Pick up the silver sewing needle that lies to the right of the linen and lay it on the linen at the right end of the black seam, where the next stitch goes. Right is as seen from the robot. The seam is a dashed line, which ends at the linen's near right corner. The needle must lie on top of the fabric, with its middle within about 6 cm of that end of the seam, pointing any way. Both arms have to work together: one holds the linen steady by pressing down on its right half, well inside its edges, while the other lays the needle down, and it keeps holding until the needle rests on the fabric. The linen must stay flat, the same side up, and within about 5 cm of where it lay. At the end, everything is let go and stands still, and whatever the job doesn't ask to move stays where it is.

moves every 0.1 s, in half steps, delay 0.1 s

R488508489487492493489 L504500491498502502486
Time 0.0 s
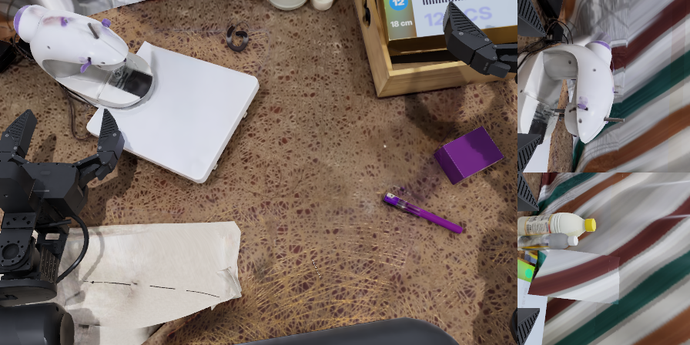C574 R566619348456524587589500545108e582650227 L429659325498526597600501502108e439651178

R476518479472484486489 L508502481496504501486
R452518462468472477479 L514504462489510502474e450476466
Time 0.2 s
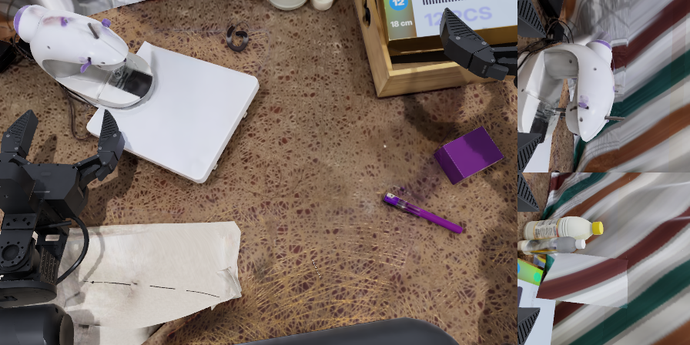C574 R565622347454532583588502548105e586649230 L430659324498527596600502501104e438650177

R437526449465462473483 L518506451485514503480e437468457
R427538437465456469478 L520506439484516507473
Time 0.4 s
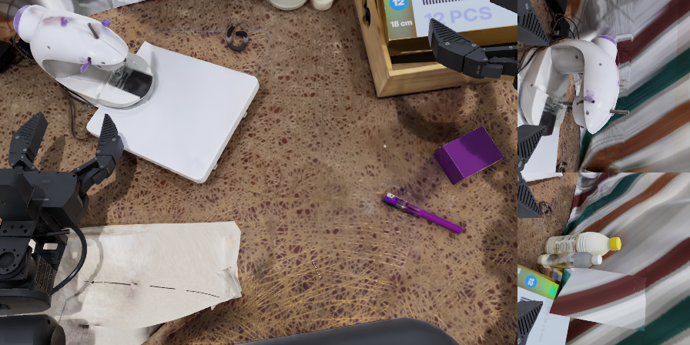C574 R556625340445548568579502562090e599642238 L432659319503532595600502496085e433647172

R436550432464458464485e663346561 L525508434483516505481
R424560410461456460480e641334572 L524510429482516507474
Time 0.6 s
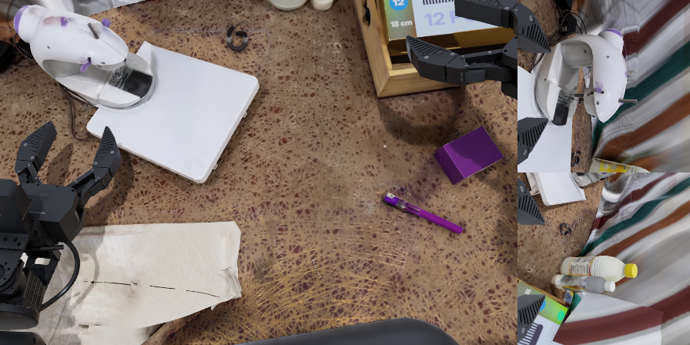C574 R552628338443554562574501567081e607636242 L434660314507536593600503491075e430645169

R414570387458452453486e614324594 L524508431482516507481e462458456
R413582373459458449479e577332605 L526514432481516504473e463458460
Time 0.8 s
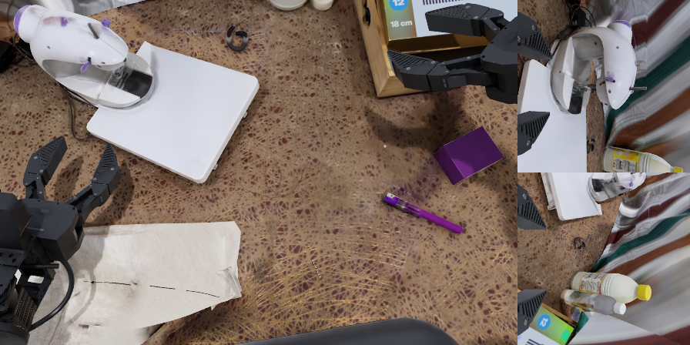C574 R545632333442564551566500575071e615627246 L437661307512542590599504485061e427641164

R424588369461466448485e548334609 L523514433482518507481
R436592367463482450479e520350604 L524516431483518505474
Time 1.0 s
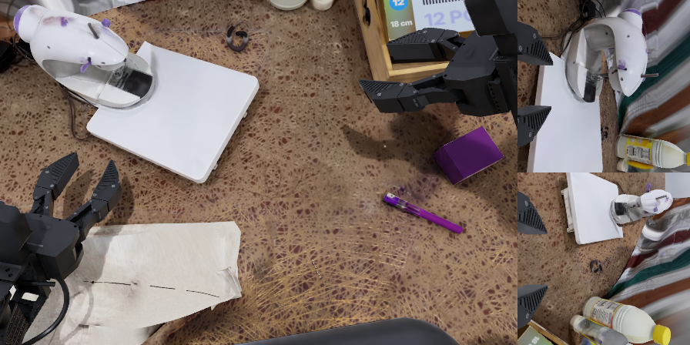C574 R534639321446576535555500584057e621613256 L440663299517550585597505477043e422636160

R452596372467496451485e487392599 L524518431481516504481
R462600372466512453479e462438590 L523522433480516506473
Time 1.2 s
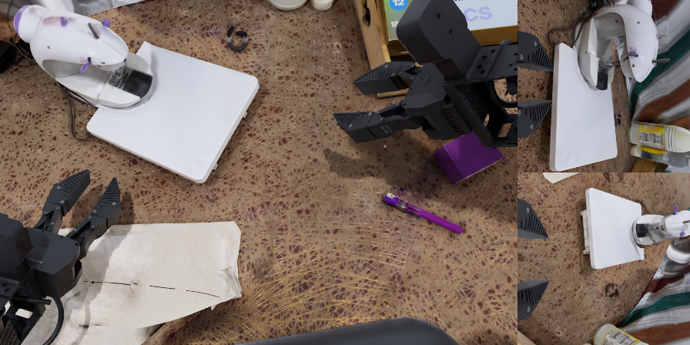C574 R529643315451582529552501586049e622606262 L442664293521554582596505473034e421633157

R467604369467522451485e441476582 L525522434482518507481
R476608365466534453482e434506568 L525526434483518505478
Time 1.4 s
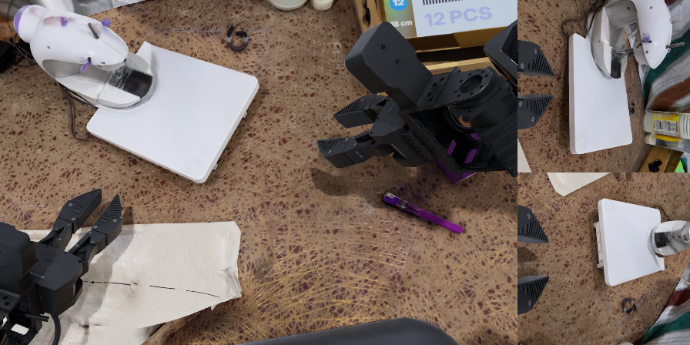C574 R525650306460589524555502583038e619603268 L444666287524560576594505467019e418629154

R481606360468540455488e431530552 L523528433481516504485
R490598362468544465493e444546526 L521530435480516506493
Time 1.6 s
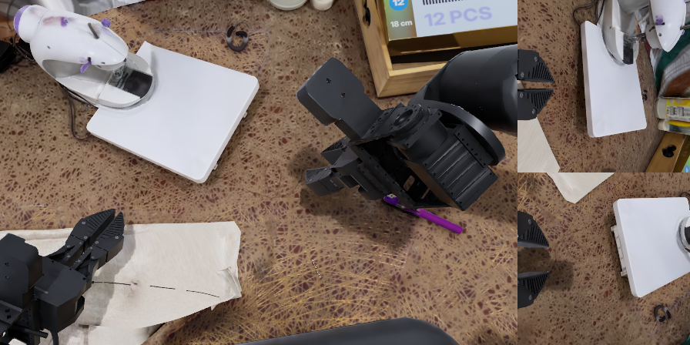C574 R522659295476595519567501574029e613604274 L447669280528565571592504461004e416625152

R492584376472544476500 L523530437480518506500e461456492
R503568401477542483500 L521530445483516505500e462460497
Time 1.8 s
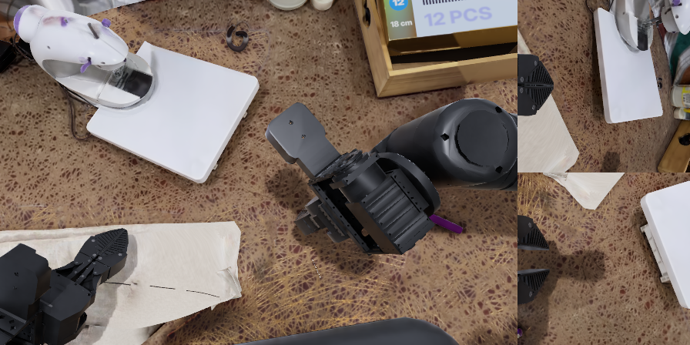C574 R521669282490599512579501562025e608608276 L449672274531570565589502455000e413621151

R509556412480538488500 L515526454487514504500
R513538443487528491500e495496507 L513520466491510502500
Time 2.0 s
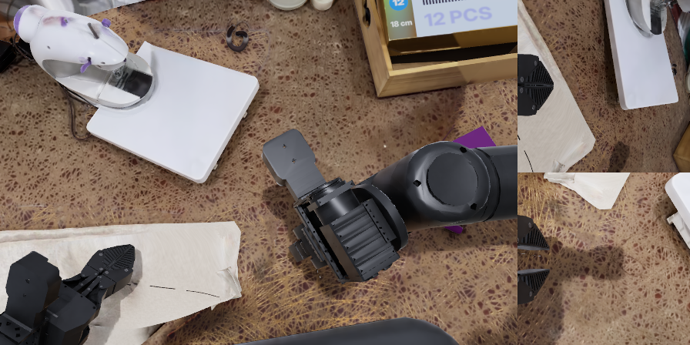C574 R521675273496600505587501548025e606610277 L451675269533574559587501450000e409618151

R510528457491518494500e496494507 L509516475493506503500
R505512483496508497500 L505508487
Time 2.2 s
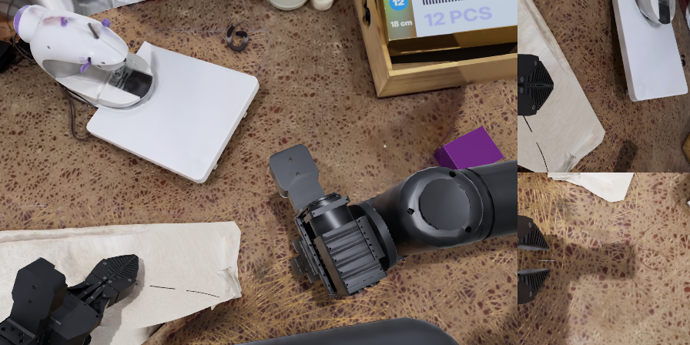C574 R522679267499600501592500540025e606610277 L452677266534576556585501448000e408616151

R502504492 L503502496
hold
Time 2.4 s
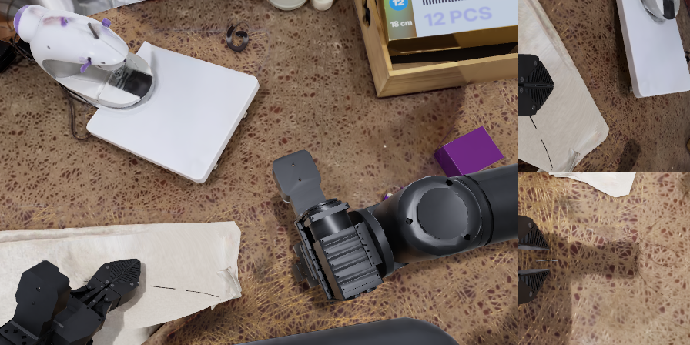C574 R523680266500600500593500538025e606609278 L453678265534577555585500447000e408615151

hold
hold
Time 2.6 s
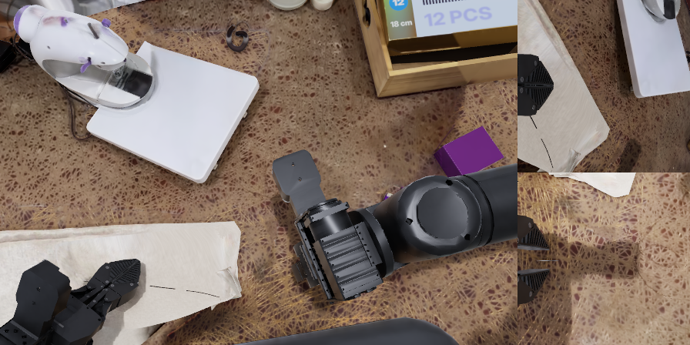C574 R523680266500600500593500538025e606609278 L453678265534577555585500447000e407615151

hold
R502510498 L500512500
R505522497 L500524500
R507532495 L498532498
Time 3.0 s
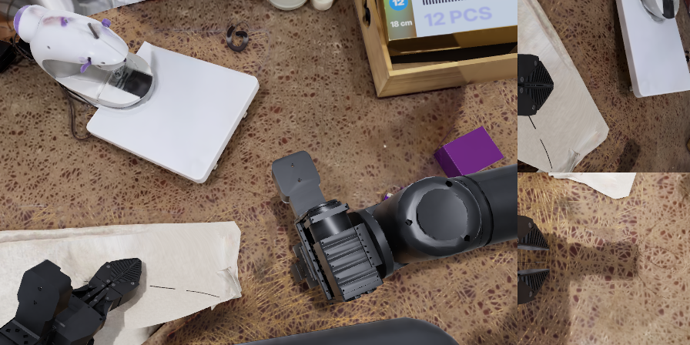C574 R523681266499600500592501539025e606610277 L453679265534576555585501447000e407615151

R507534495e496488509 L501532496
R505528497e495480515 L501526496
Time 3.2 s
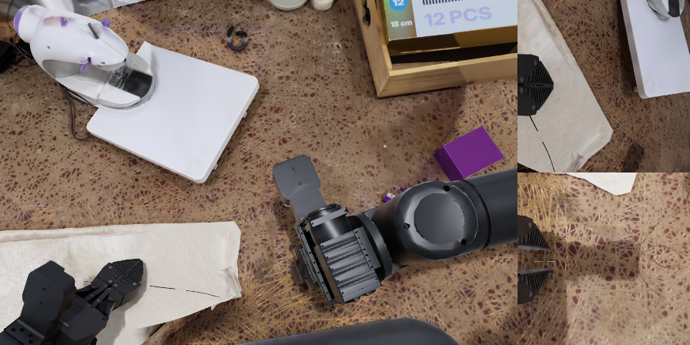C574 R523685265499600499592501538025e606609278 L453682265534576555585501447000e407615151

R505518505 L500520498
R503512505 L498514500
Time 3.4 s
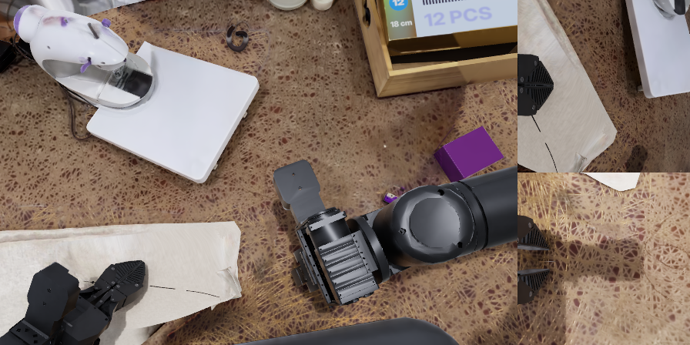C574 R523687265500600500592500538025e605608279 L453684265534577555585500447000e407615151

R502510502 L498510500
R502508500e493484513 L498508500e489494506
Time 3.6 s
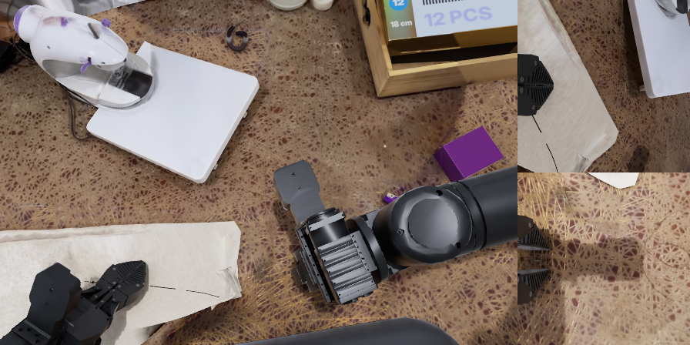C574 R523687265500600500592500538025e605608279 L453685265534576555585500447000e406615152

R502508500e493478517 L496508497e487494506
R504502503 L497508495
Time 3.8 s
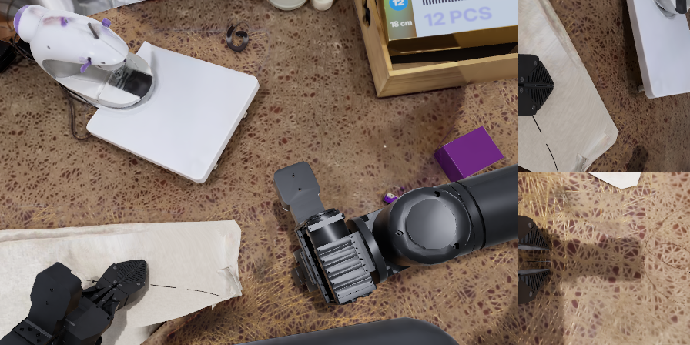C574 R523688265499600500592501538025e605606280 L453685265534576555585501447000e405615152

R502502502 L497508495
L497508495
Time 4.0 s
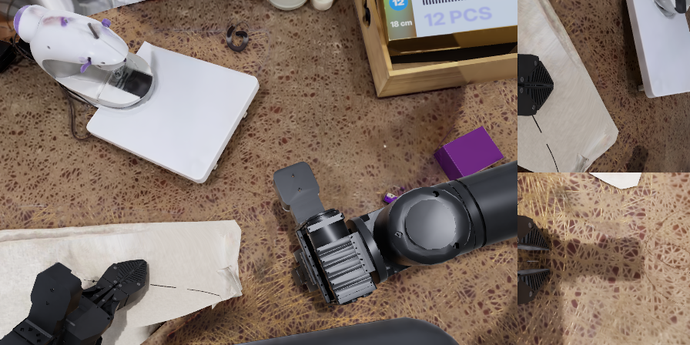C574 R523688265500600500592500538025e604605281 L453685265534576555585501447000e405615152

L497506495
L497506495
L497506495
L496506497
L496504497
L496504497
L496504497
L498504498
L498504498
L496504497
L496504497
L498504498
L498504498
R502502502500502500475 L496502497
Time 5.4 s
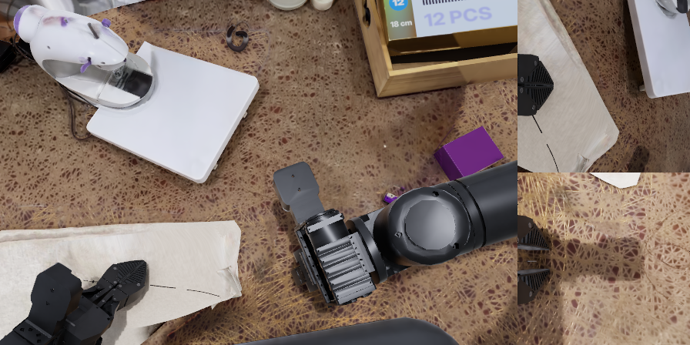C574 R523688265500600500592500538025e604605281 L453685265534576555585500447000e405615152

R502502502500502500475 L496502497
R502490500500502500482 L498502498
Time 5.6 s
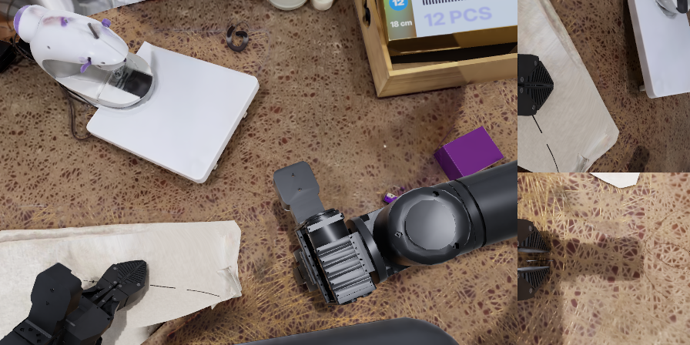C574 R524688265500600500592500538010e604605281 L453685265534576555585500447000e405615152

R500482500e495476513
R494468501e489468522
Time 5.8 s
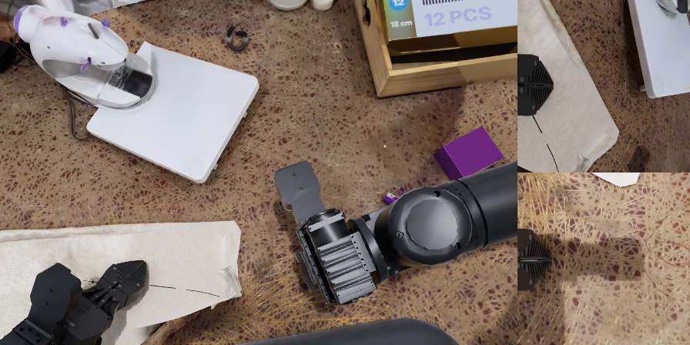C574 R524687265500600499593500537001e604603282 L453685265534576555585500447000e405615152

R489460502
R480464500
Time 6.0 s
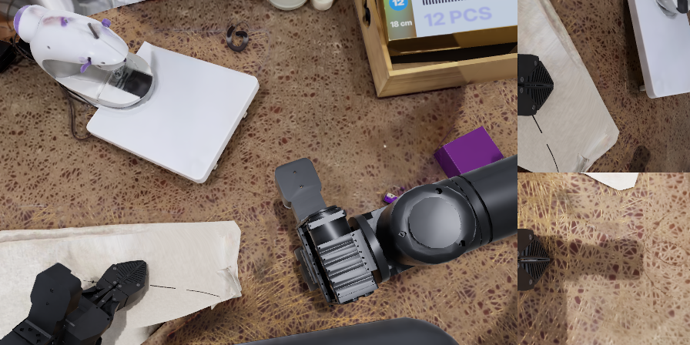C574 R523684265500600499593500537001e603601283 L453685265534576555585500447000e405615152

R473468501
R482480500e478482520
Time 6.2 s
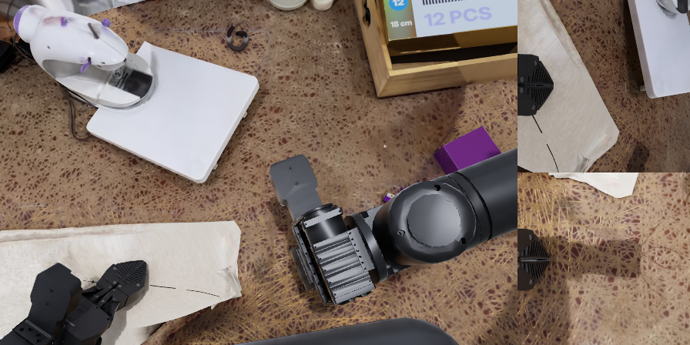C574 R522681265500600500593500537001e602600285 L453685265534576555585500447000e405615152

R492492500e487482514 Le491494504
Le491494504
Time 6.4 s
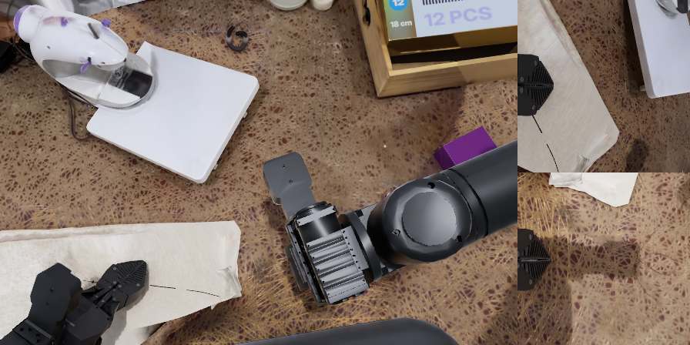C574 R520679265500600500593500537001e600599286 L453685265534576555585500447000e405614152

hold
hold
